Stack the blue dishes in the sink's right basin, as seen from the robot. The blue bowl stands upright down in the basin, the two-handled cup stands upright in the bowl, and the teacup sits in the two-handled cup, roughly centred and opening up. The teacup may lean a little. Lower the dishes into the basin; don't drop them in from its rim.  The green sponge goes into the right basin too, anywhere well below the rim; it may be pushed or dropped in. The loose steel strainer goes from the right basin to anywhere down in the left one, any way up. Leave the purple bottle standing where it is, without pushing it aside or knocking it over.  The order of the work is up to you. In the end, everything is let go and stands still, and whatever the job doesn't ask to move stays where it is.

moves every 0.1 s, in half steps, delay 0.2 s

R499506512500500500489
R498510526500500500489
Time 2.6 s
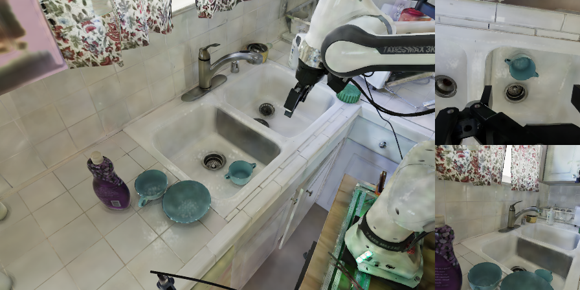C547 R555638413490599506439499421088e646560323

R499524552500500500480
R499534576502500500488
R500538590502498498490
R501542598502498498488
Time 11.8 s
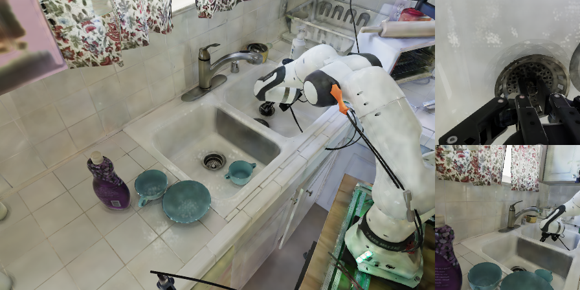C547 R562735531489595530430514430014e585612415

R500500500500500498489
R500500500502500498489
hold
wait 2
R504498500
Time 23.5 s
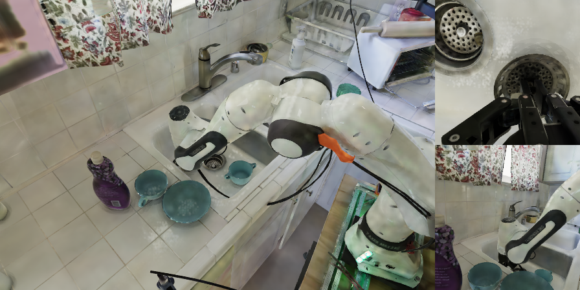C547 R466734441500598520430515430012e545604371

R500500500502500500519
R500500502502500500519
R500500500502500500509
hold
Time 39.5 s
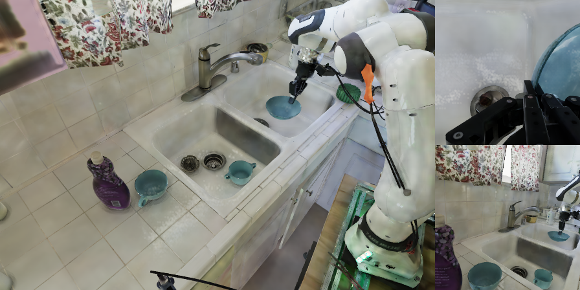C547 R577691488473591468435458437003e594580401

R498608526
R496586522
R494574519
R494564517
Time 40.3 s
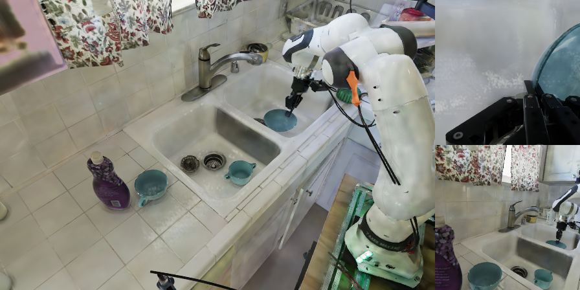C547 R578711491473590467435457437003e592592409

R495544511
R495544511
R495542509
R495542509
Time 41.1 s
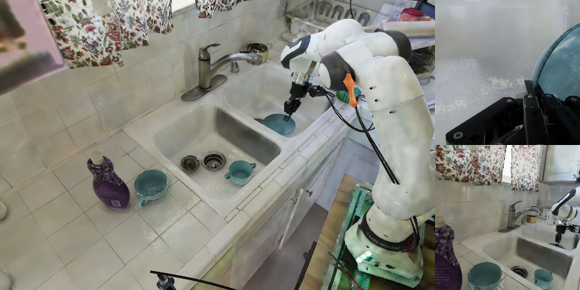C547 R578718491473590467435458437003e592596411

R497522508
R499516506
R498508504
hold
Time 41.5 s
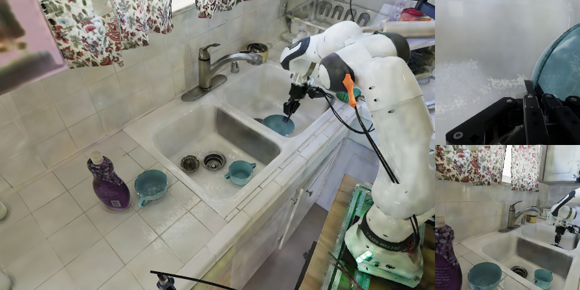C547 R577720492472590466436457437003e592597412

R498496500
R498494498
R500496496
R501496494
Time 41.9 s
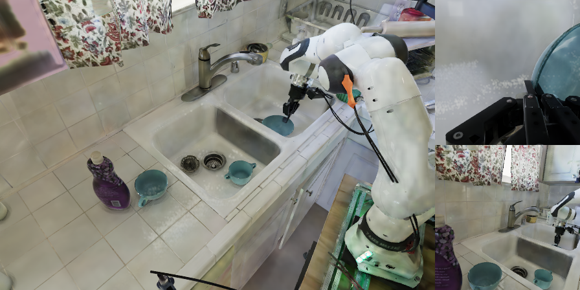C547 R577721493472590466436457437003e593599413

R501498494
R501498494
R501498494
R501498494
R501498494
R501498494
R501498494
R501496494
R500496496
R500496496
R500494498
R500496498
R500496498
hold
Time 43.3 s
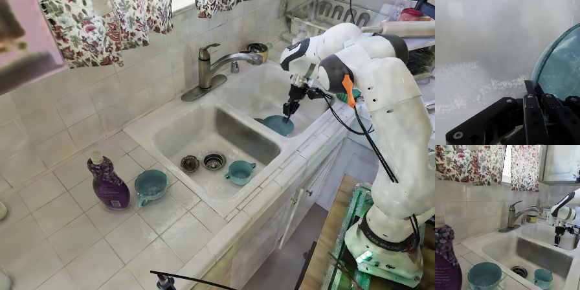C547 R577721493472590466436456437003e593599413

hold
hold
R500524500
R498542500
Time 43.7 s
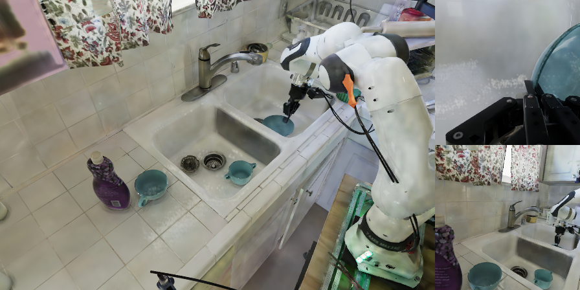C547 R577721492472590466436456437003e593598413

R498554502
R499552506
R499552512
R498550516
R498546520
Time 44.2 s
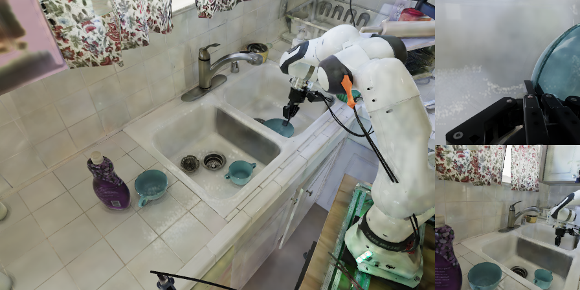C547 R577725490473589464435455438003e592600413

R498544522
R498542522
R498540524
R498540526
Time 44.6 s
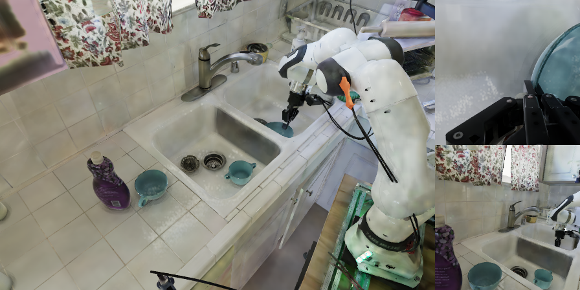C547 R577729489473589464435456438003e592602414

R498538526
R498534526504498504498
R498528526504498504498
R498524526506498503498
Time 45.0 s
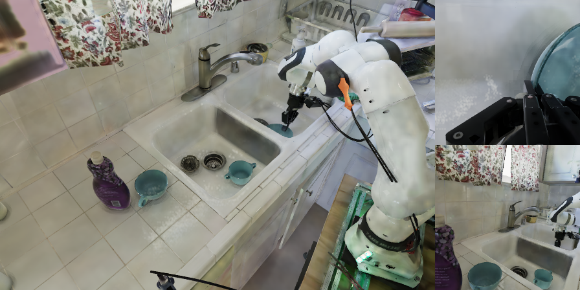C547 R577731489473589464435456439003e592603415

R498520526506498503498
R498520524506498503498
R498518520
R499514514
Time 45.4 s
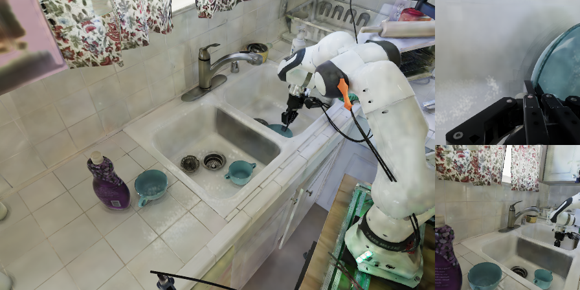C547 R577733490473590465435456438003e592604415

R501510508
R498502504
hold
hold
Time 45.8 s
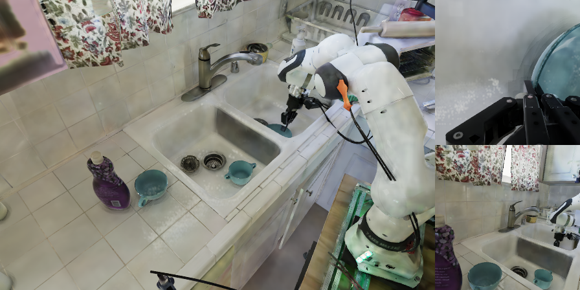C547 R577735492472590466436456437003e592606416

hold
hold
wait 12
R502502498498500500528
R502502498498500500528
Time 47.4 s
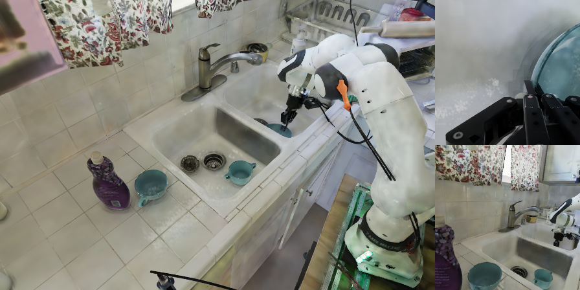C547 R577735493472590466436456437003e592607416

R502502498498500500525
R500498500500500500515
R500494502500500500506
R500492504
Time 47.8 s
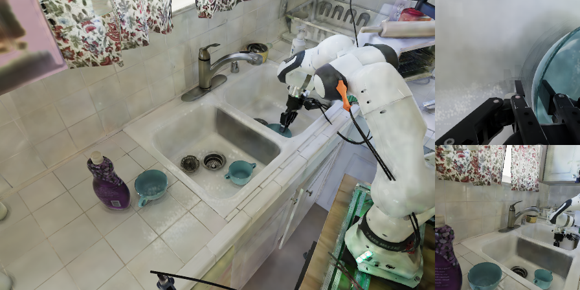C547 R577736492473590466436456437028e592607416

R500492504
R500492504
R500492502
R502494502
R502494500
R502496500
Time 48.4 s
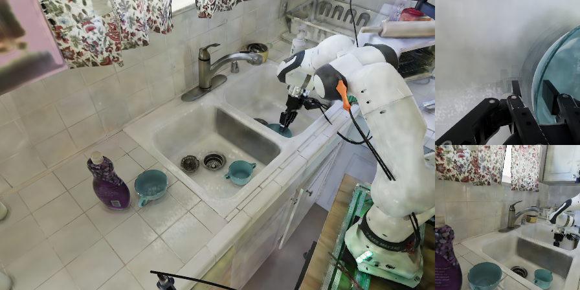C547 R576735492473590466436456437031e592607416

R508464503
R513434509
R510396501
R507372489500496498500
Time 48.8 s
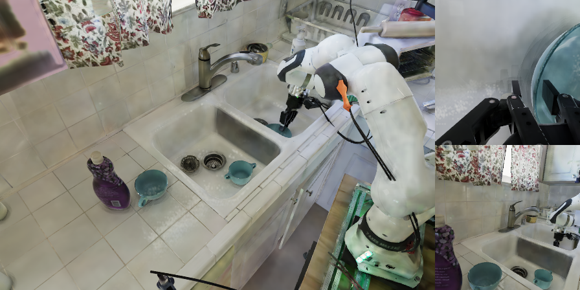C547 R577734493472590466436457437031e593606416

R497368464499490494500
R488376437499486492500
R478392414499480488500
R471408400501476488500
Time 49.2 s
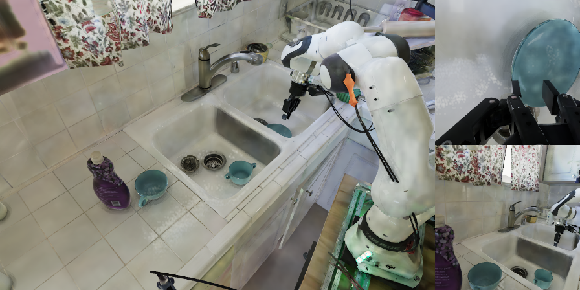C547 R577716495472590467439457434031e594597412

R468420395501474486500
R470428394503472488500
R473436400505470487500
R473442404509470487500
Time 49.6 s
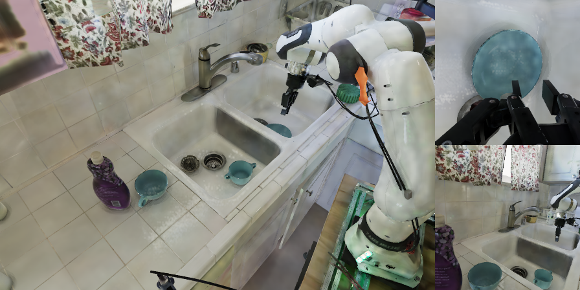C547 R571702484480591465446460426031e591583402

R469450410511468489500
R466456415511468489500
R462462419513466491500
R459466424513466491500
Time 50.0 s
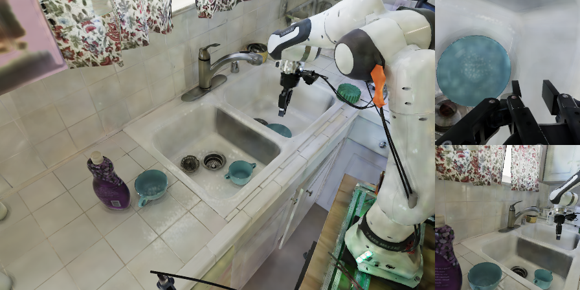C547 R564692471490593464457464418031e590573391

R453470430513466493500
R450472434513466493500
R444478441515466493500
R441482445515466493500
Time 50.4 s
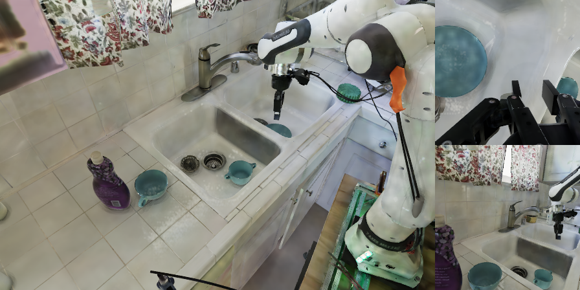C547 R557687460500594467471468410031e590567382

R435488450516466495500
R431494452516468495500
R428504459516468495500
R424512463516468495500
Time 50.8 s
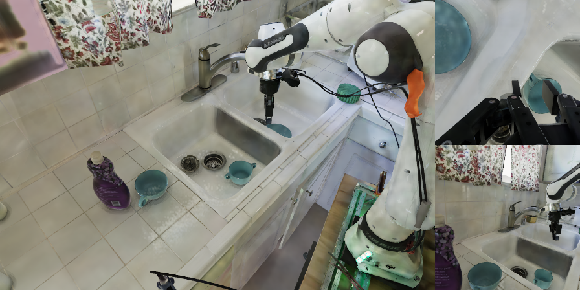C547 R546684452507596472488473404031e589564376

R425528469516470495500
R427542475516470497500
R449542487514478497500
R455558494512480495500
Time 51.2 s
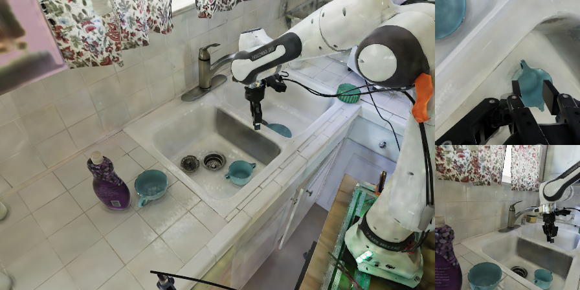C547 R534686445513597479504479402031e586563373

R456568498512480495500
R458566502512480497500
R456576500512480497500
R458580498510482497500
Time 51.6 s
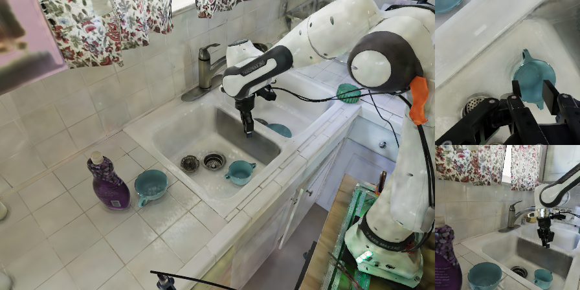C547 R526692441515598485514482403031e582565373

R460580500510482499500
R470560503508486499500
R476552502506490499500
R478544502504492500500
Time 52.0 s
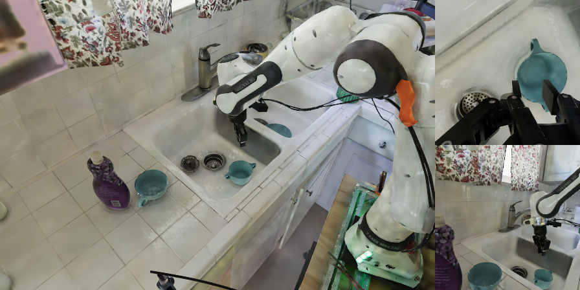C547 R521703439517598489521486403031e577569374

R480540502504492500500
R478538502504492500500
R480534502504494500500
R480532504506494499500
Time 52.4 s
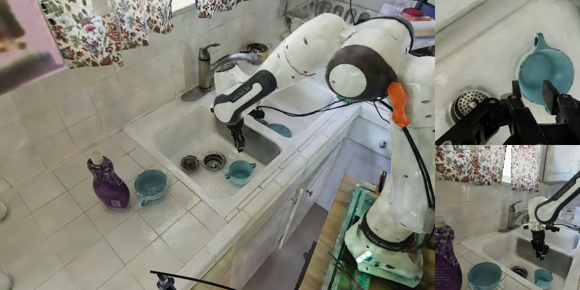C547 R519709438517598490523486404031e574572375

R480528504506494499500
R480528504504494500500
R482526504504496500500
R482524506
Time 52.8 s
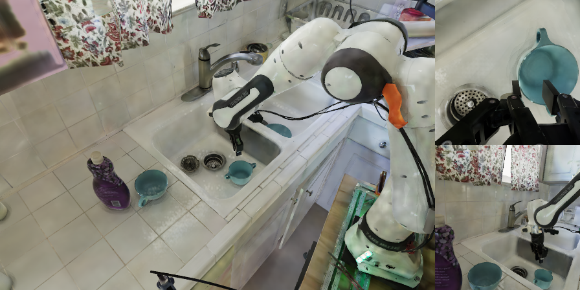C547 R518712436517598491525486404031e572573376

R485520507
R487516509
R487512509
R487510509
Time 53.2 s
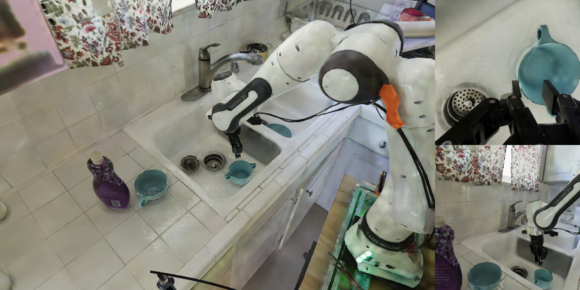C547 R517714436517598491525486404031e571574376

R487510509
R491510507
R494508505
R498504504
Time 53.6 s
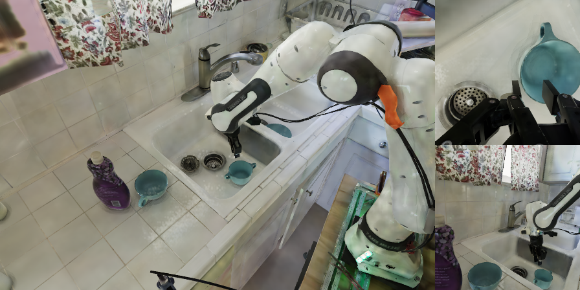C547 R516714436517598492526487404031e570575376

hold
hold
hold
hold
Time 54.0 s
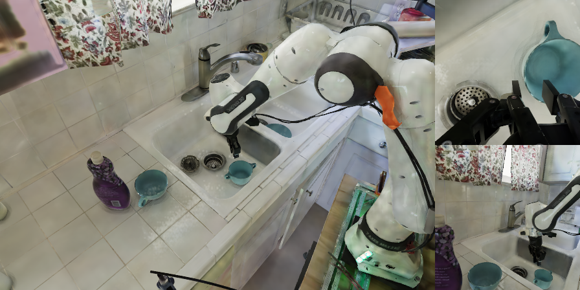C547 R515716437518598493526488404031e569576377

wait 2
R506518495
R509536493
R509536493
R511544491
R509544491
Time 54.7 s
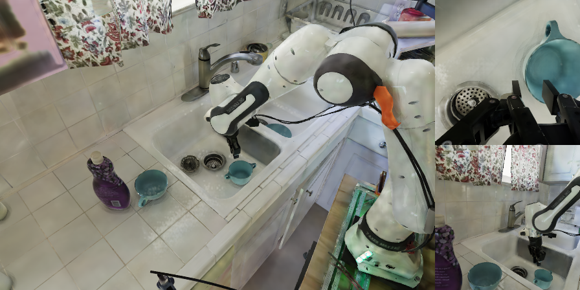C547 R516717437518598493526488404031e569576377

R509540491
R507530493
R507526493
R505522493
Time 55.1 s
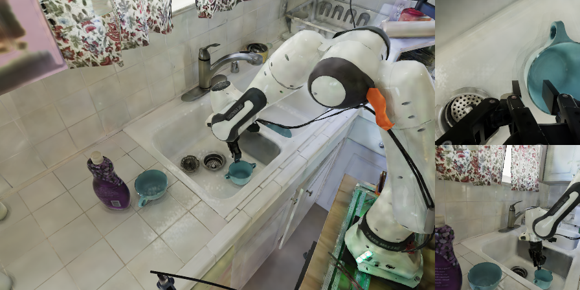C547 R517723436518598493527488404031e567579378

R505522493
R505524493
R507524493
R507524493
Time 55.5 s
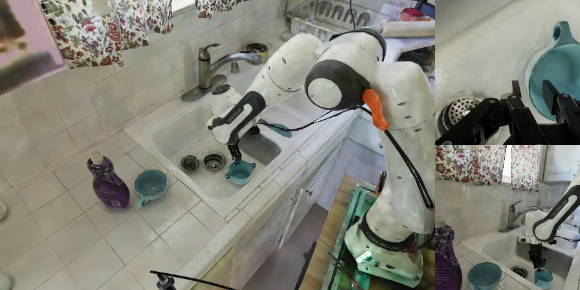C547 R517726436519598494527489404031e566580379

R507518493
R505512493
R503508494
R503504494
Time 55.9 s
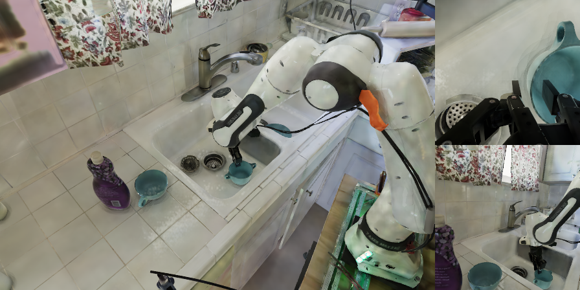C547 R518729436519598494527489404031e565582380

R503504494
R503504494
R502502496
R500500496
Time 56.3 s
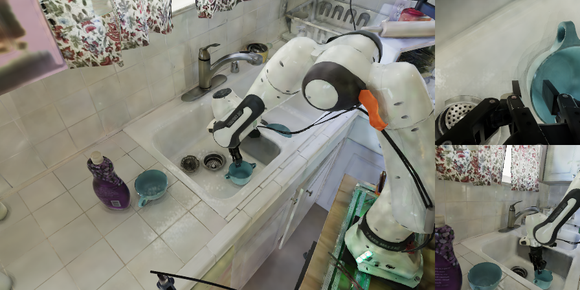C547 R518729436518598493527489404031e565582380

R498498496
R498498496
hold
hold
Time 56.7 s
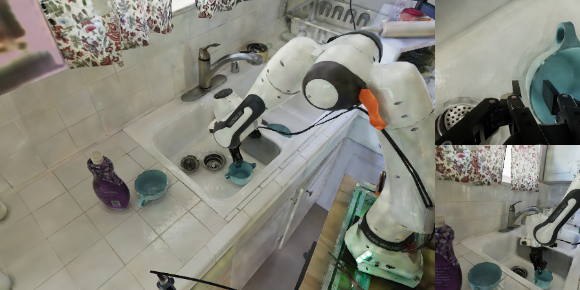C547 R518730436518598493526488404031e565582380

hold
hold
R502498500500498500470
R502498500500498500470
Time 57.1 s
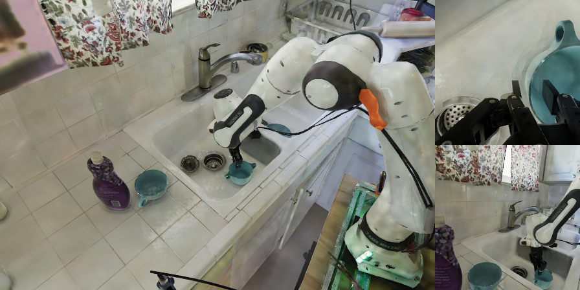C547 R518730435518598493525488404031e565582380

R502498500500498500473
R500496500500498500483
R500496500500498500493
hold
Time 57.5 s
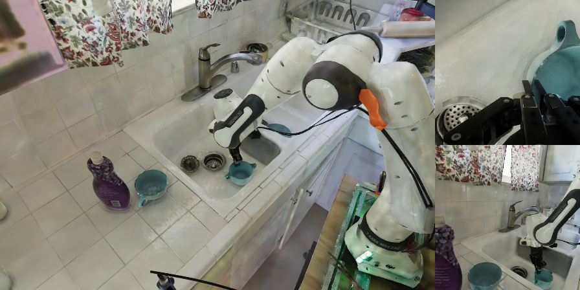C547 R518730435518598493526488404006e565582380

hold
hold
hold
hold
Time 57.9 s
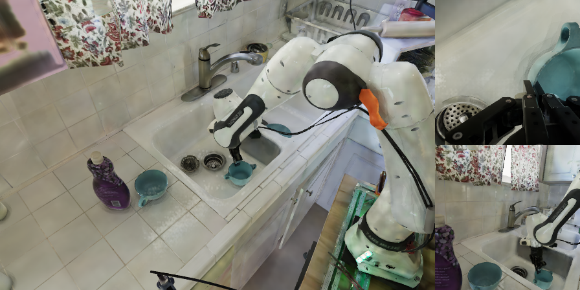C547 R518730435517598493526488404004e565581380

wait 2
R502472500
R502442500
R506404501500506498497
R512372503500512498497
R520358504500518496497
R529354505500526496497
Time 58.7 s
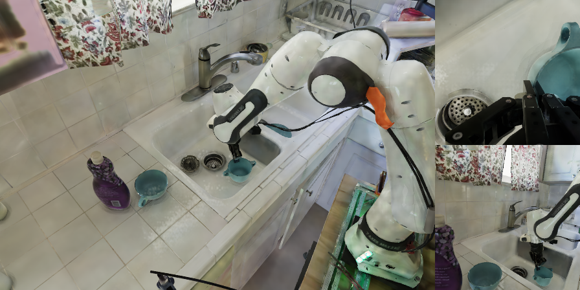C547 R517722436516598493526489404004e568578378

R537362509500532496497
R542370514502536496497
R548382524502538496497
R553392529502538496497
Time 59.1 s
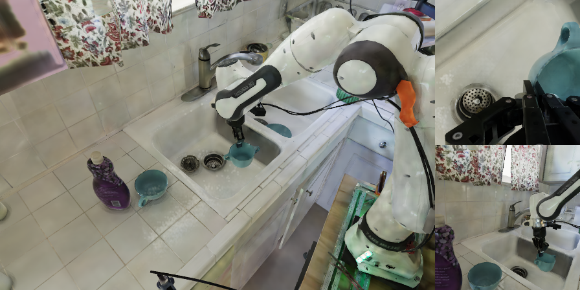C547 R520701438515598490516488402004e578568373

R560404541500538496497
R565412548500538496497
R568426556499536494497
R564438560499534494497
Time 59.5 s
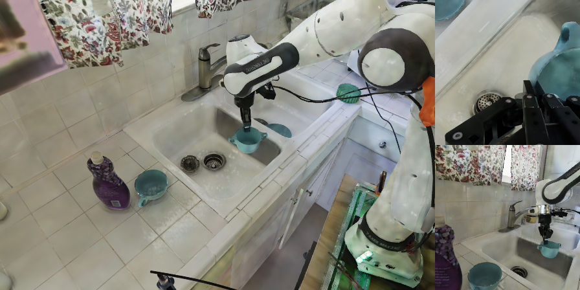C547 R527685443513598488501488401004e586562370

R549454552500528496497
R547464556500526496497
R552470559500526496497
R545474554499524494497
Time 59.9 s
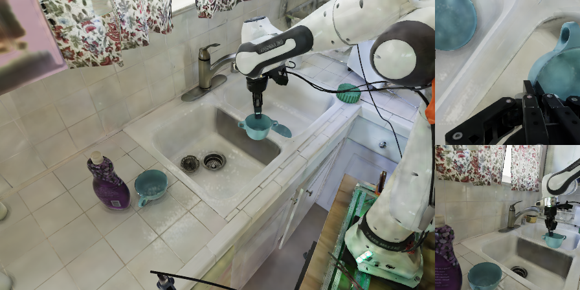C547 R537676450512598486488488402004e592560369

R550478562499524494497
R554482565500524496497
R548488562500522496497
R553498567500520496497
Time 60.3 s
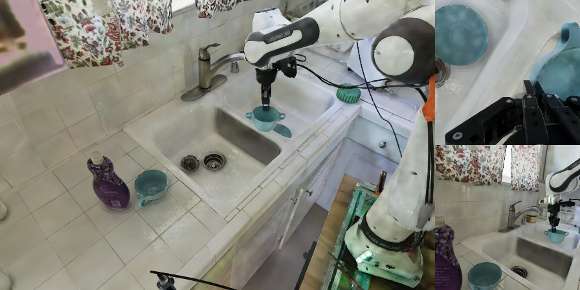C547 R545672457510598485479488403004e594560371

R555506573499518494497
R549510572497516494497
R549522576497514494497
R550530580497512494497
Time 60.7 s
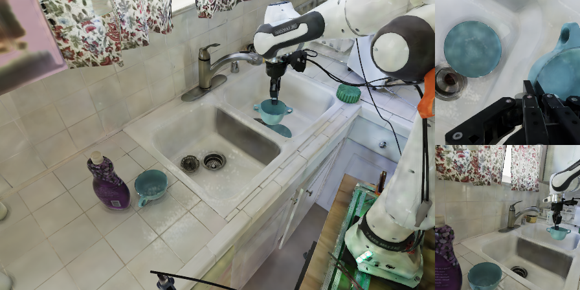C547 R554671465509599485471489405004e595561373

R547534576497510494497
R544546578498510496497
R542558578498508496497
R535562577500508496497
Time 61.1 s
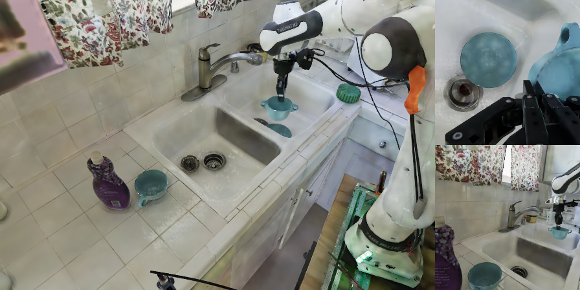C547 R562674473509598484465488407004e594563378

R529574578502506496497
R521586574502506496497
R515588571502504496497
R508596566
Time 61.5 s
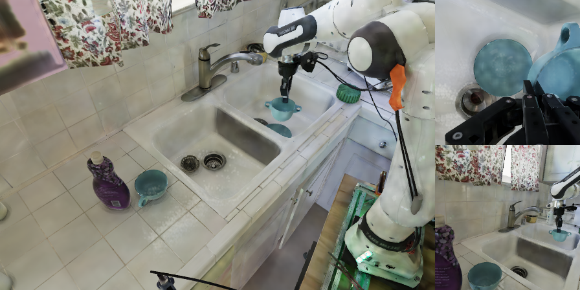C547 R569682480508598483461487409004e591568385

R504600560502504498497
R501598554
R498576544
R498566538
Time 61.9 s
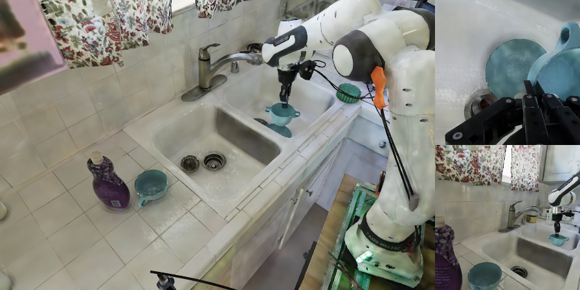C547 R571694485509598483460488409004e588575392

R493556535
R493552531
R495550529
R494546527
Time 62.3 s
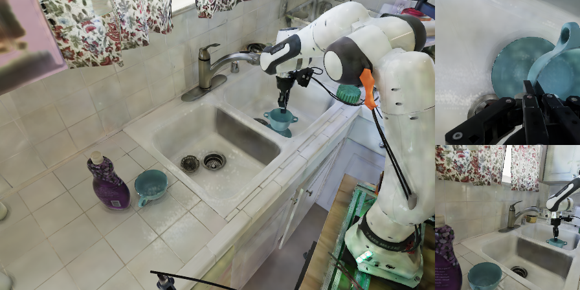C547 R571703488509598483459488410004e586580396

R496542526
R496538524
R496536524
R496536522
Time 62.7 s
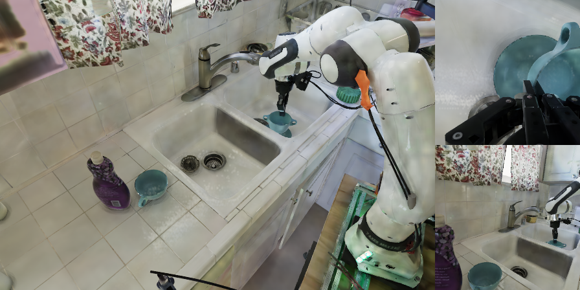C547 R571708489509598483459488410004e585582398

R494534523
R496530522
R496524520
R496520520
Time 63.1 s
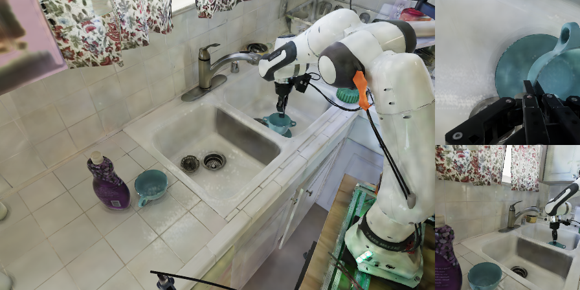C547 R571710489509598483459488410004e584584399

R496518520
R496516520
R496518518
R498516516
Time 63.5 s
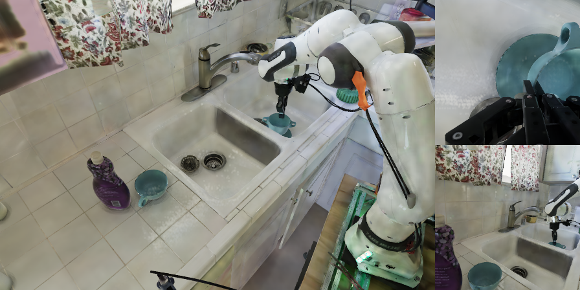C547 R571711489509598483459488410004e584584400

R499514512
R499508508
R498502502
R498496500
